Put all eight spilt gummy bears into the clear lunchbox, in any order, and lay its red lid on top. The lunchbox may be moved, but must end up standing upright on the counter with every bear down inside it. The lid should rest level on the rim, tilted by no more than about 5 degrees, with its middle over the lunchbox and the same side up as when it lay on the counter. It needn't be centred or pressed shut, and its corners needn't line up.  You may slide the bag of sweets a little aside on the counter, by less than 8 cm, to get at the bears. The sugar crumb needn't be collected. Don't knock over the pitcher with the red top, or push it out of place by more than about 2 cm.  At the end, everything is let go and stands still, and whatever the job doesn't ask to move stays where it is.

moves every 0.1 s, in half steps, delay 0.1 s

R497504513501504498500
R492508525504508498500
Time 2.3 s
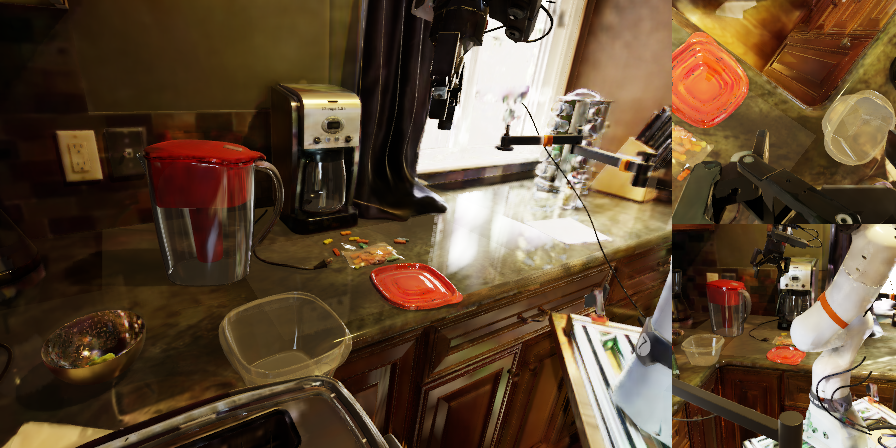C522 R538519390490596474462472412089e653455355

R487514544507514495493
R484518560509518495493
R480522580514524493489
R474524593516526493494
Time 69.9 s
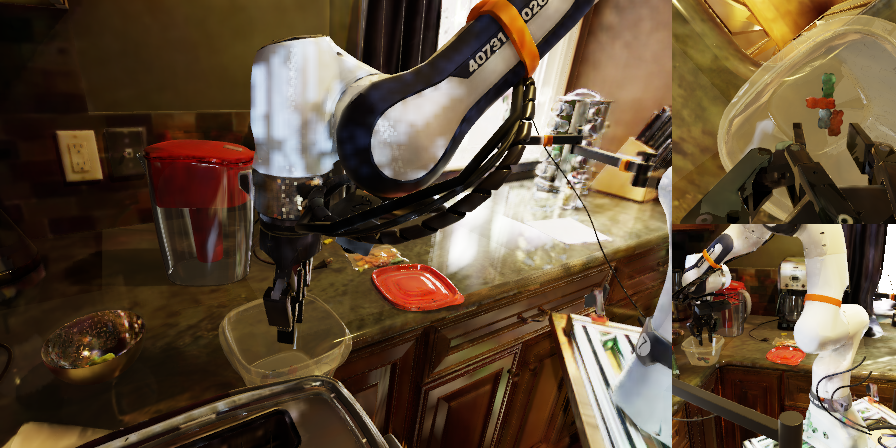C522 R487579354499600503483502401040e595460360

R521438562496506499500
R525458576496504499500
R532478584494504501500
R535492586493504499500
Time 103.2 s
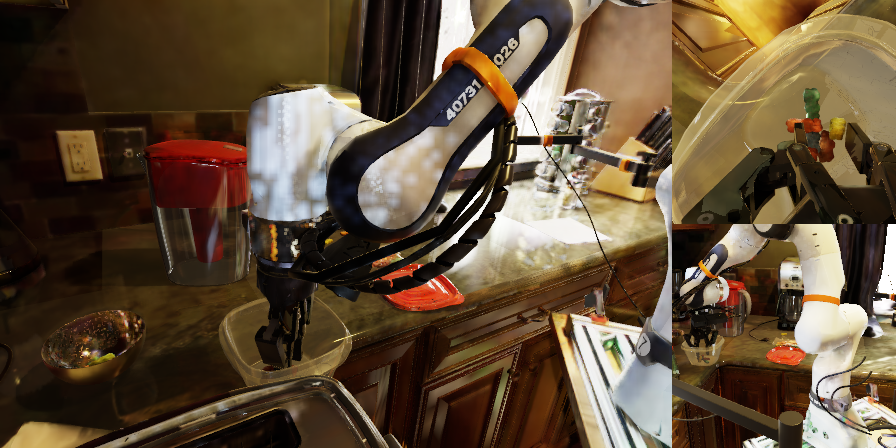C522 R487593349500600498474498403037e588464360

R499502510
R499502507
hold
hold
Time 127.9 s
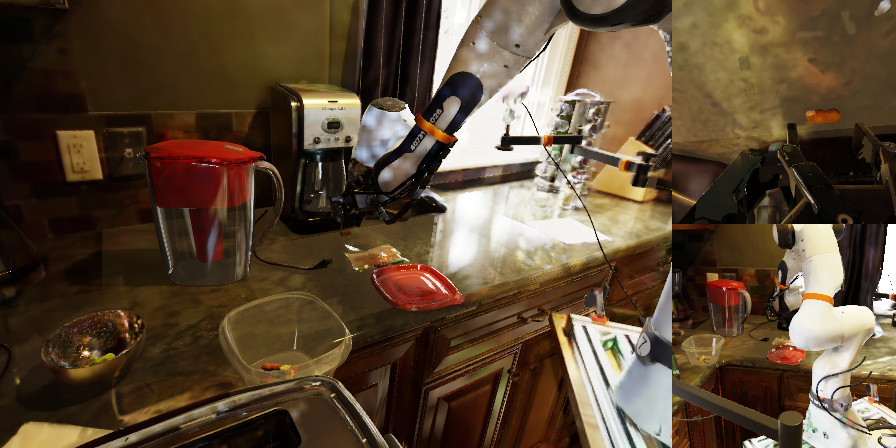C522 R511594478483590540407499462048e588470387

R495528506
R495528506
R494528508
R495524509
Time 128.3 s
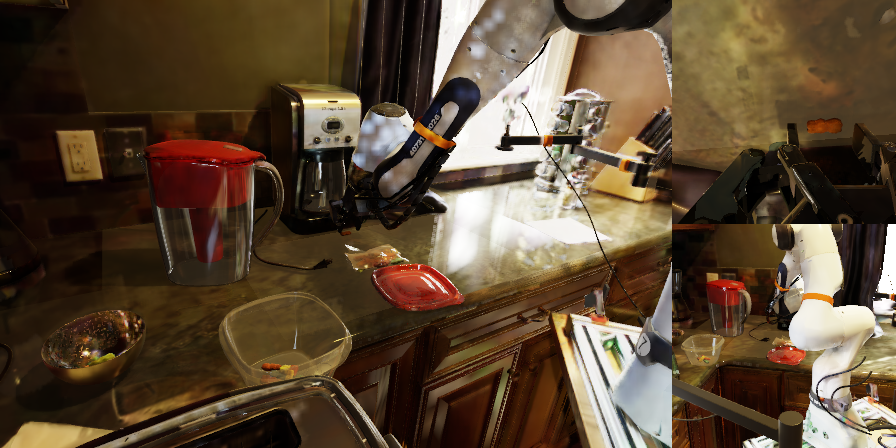C522 R511596477483590540407499462048e587471387

R495518509
R495514509
R495512509
R495510509
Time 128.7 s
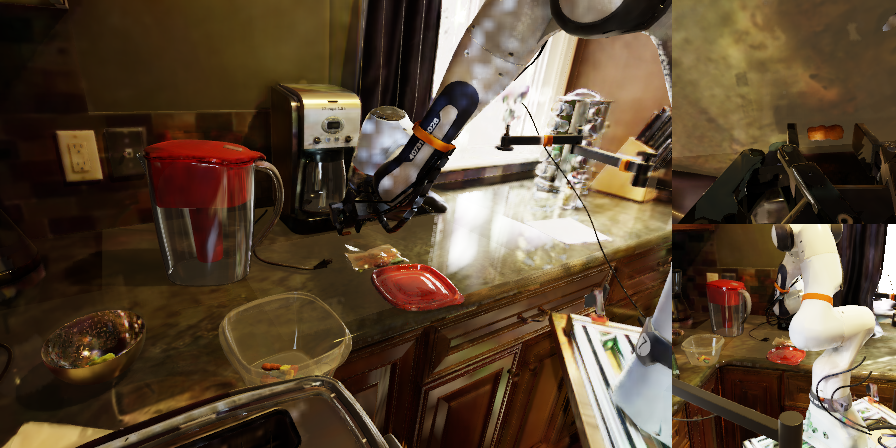C522 R511598477483590539407499462048e586472387

R495510509
R495510509
R495508509
R495504506
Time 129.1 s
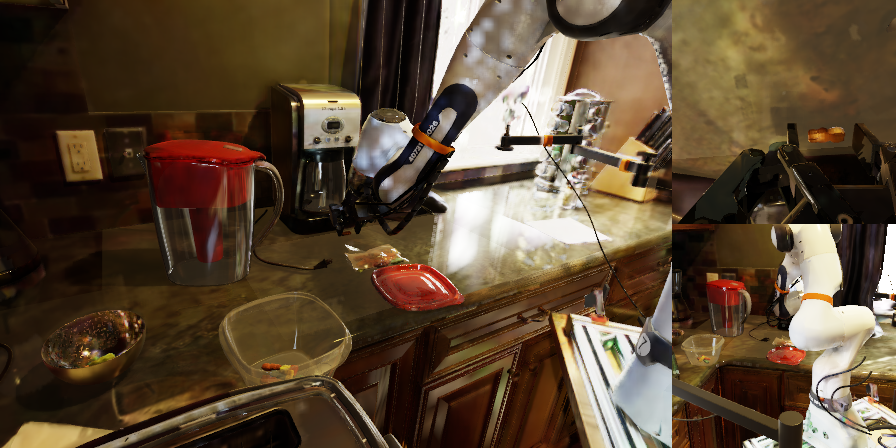C522 R511599478483590540407499462048e585472388

R496500505
R497498503
hold
hold
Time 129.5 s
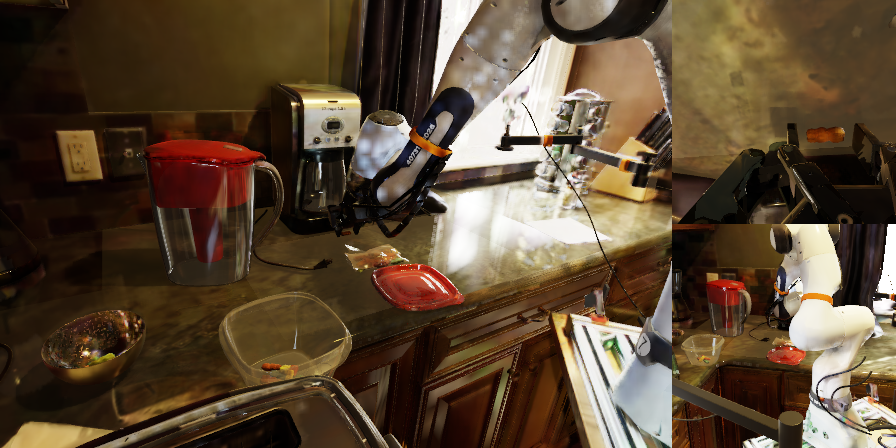C522 R510599478483590541407500462048e584473388

hold
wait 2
R501500498498502499460
R501500498498502499460
R501500498498502499460
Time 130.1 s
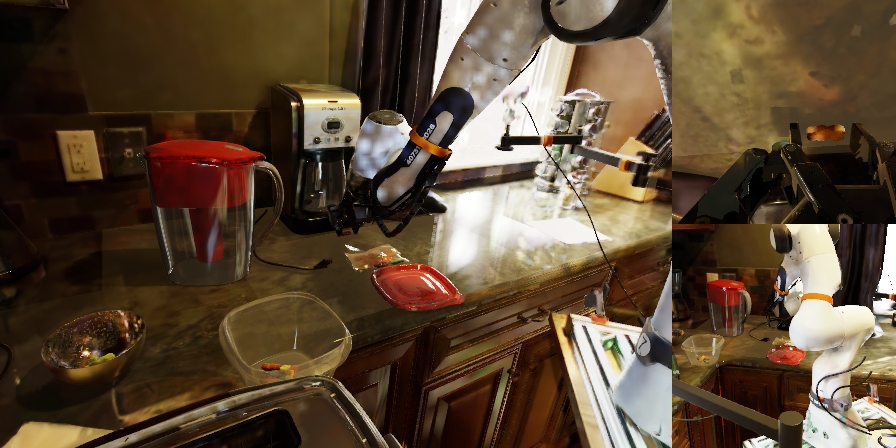C522 R510599479483590541407500462039e584473388

R501500498498502499466
R501500498498500499473
R501500498498500499473
R501498498498500499473
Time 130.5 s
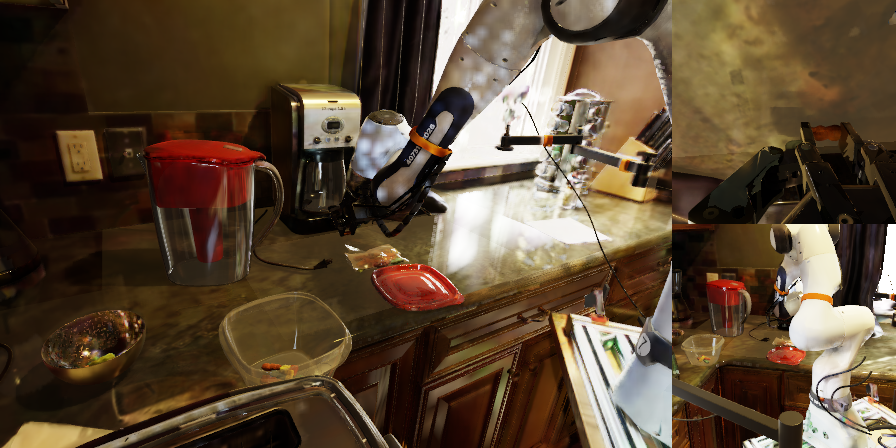C522 R510599479483590541407500463027e584473388

hold
hold
hold
hold
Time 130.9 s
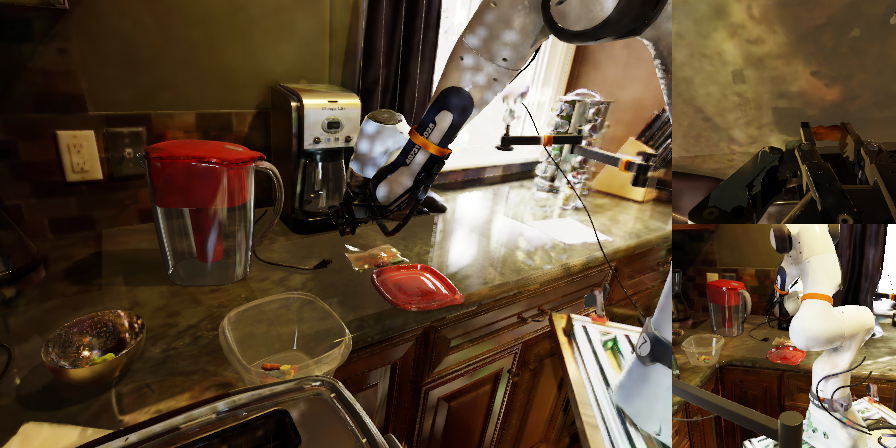C522 R510599479484590541407500463027e584473388

hold
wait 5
R507478495
R509456492
R513430482
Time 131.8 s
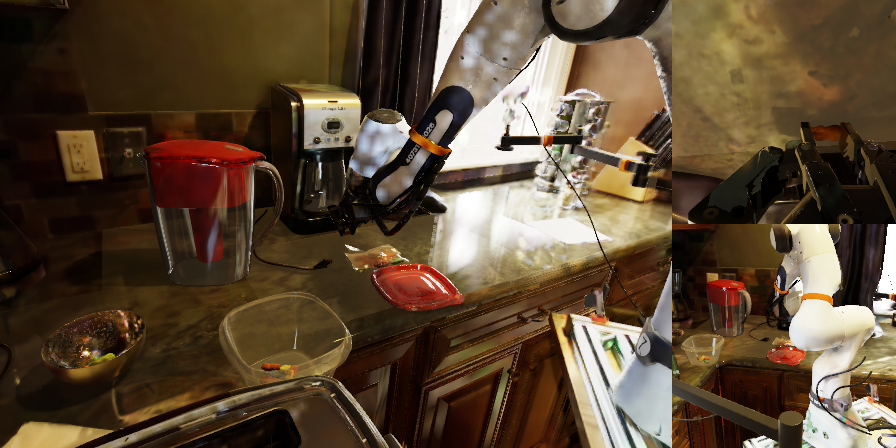C522 R510598479484590541407500463027e585473387

R516412469498498499490
R515410447498494496490
R512416429498490493490
R506432414498486490490
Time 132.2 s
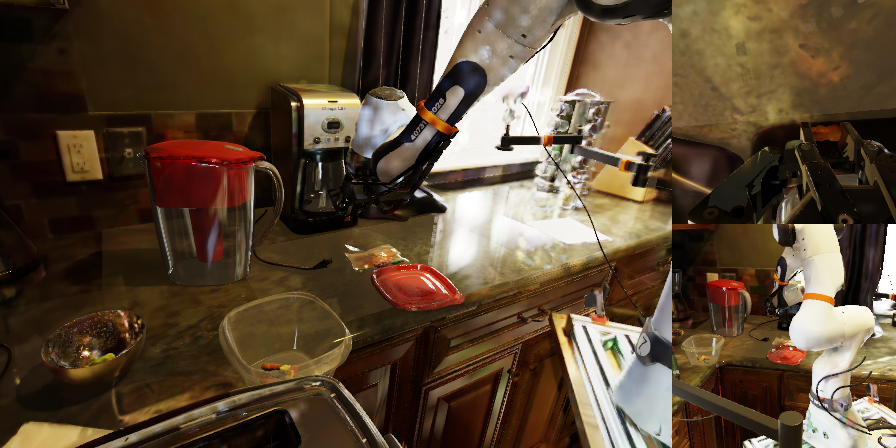C522 R510587476484590540407500462027e591467384

R504446407496484489490
R500462403496482489490
R495472402496480489490
R491482401496478489490
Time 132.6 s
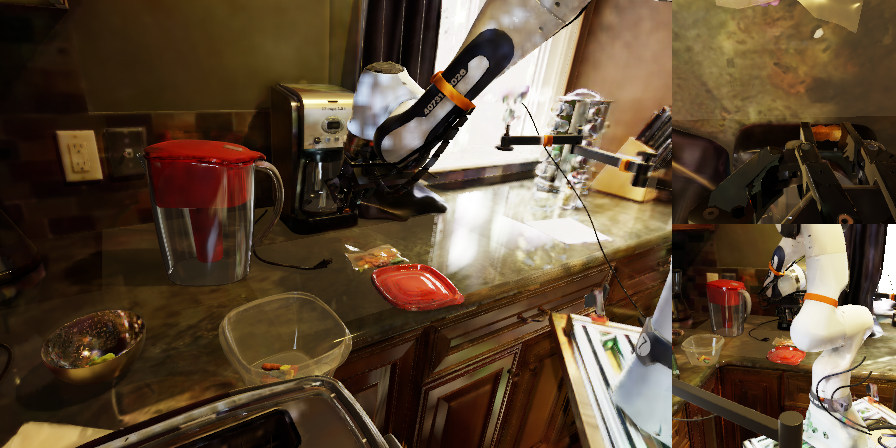C522 R508579465485592537410503457027e597462378

R488488402495478488490
R487490400495478488490
R485492402495478488490
R482492402495478491490
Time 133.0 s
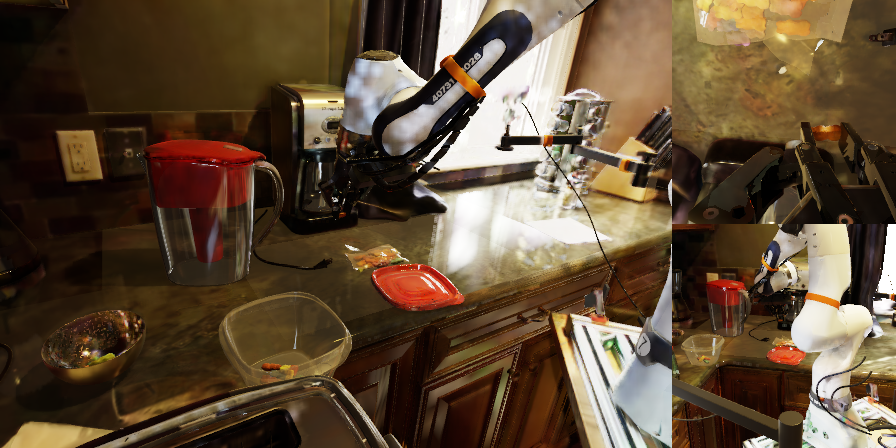C522 R505576450487594532415506448027e601459374

R481492404495480491490
R481492404494480492490
R481494404492480491490
R481494404492480491490
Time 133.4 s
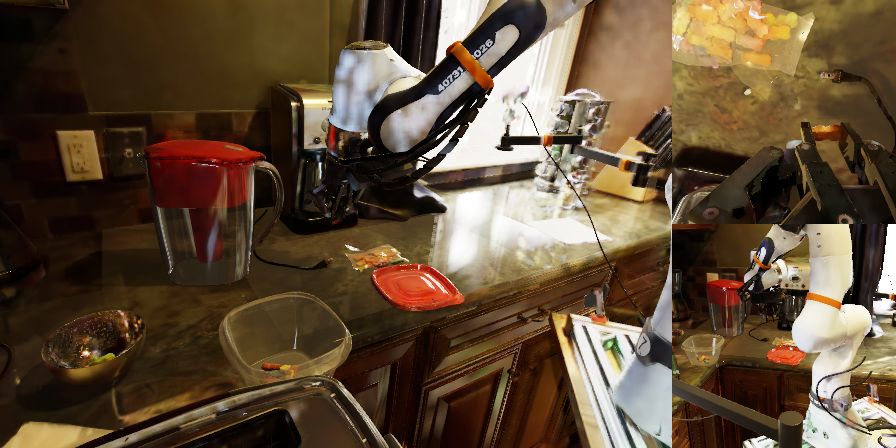C522 R501574434489595528423510438027e603458371

R481494404491480492490
R478492404491480492490
R476492404491480492490
R474492406491480492490
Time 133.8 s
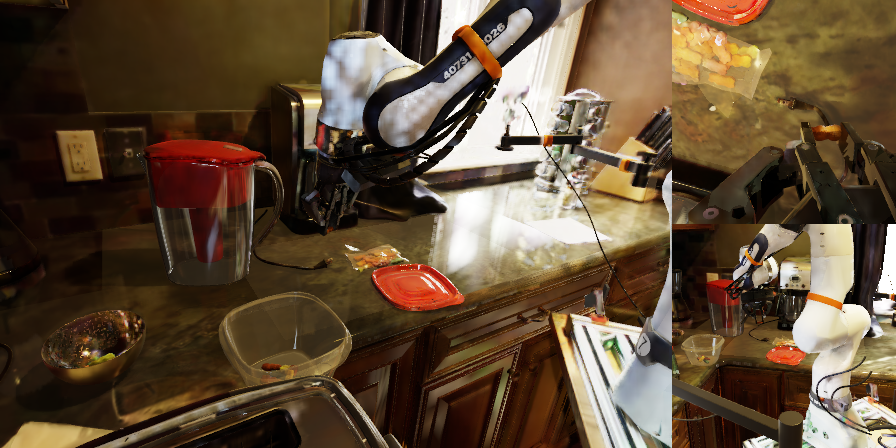C522 R498573421491597524429510430027e604457369

R473492407491480492490
R472492409491480492490
R472492409492480494490
R473494407492480494490
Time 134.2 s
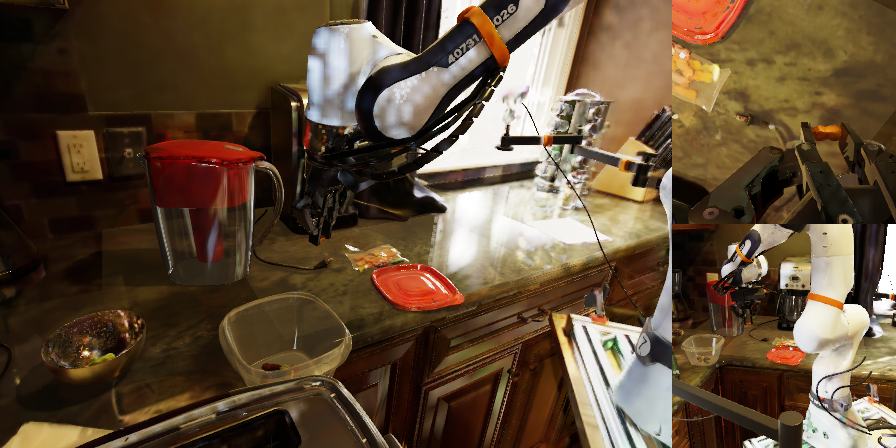C522 R494571405493598518439510422027e604457366

R473494407492480494490
R476496407489480494490
R475496409489480494490
R477498408489482494490
